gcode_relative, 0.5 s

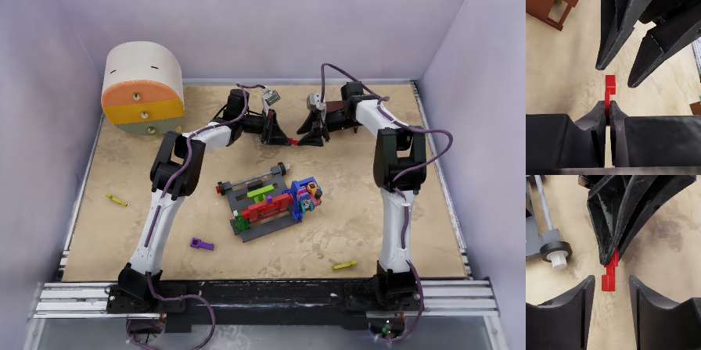R 468 -113 81, 0 94 -35, 100 0 0, 36. L 468 -73 59, -1 -98 -22, -78 -13 62, 4. Camera -162 13 966, 49 -1 -87, -1 -100 0

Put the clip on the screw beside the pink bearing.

T1 G91 G1 X0.3 Y0.0 Z0.0 A0.0 B0.0 C0.0 S36.0
T2 G91 G1 X-3.6 Y0.2 Z1.8 A8.8 B-52.3 C-17.5 S0.0
